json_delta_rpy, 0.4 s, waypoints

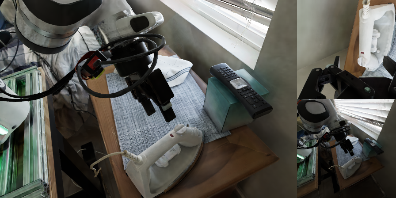R 360 -242 187, 10 -57 -82, -15 80 -58, 87. Camera 268 -477 524, 20 65 -74, 90 -42 -13

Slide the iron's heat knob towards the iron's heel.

{"arm": {"position": {"x": 6.2, "y": 2.2, "z": 3.7}, "rotation": {"roll": 0.8, "pitch": -0.2, "yaw": 0.2}, "grip": 1.00}}
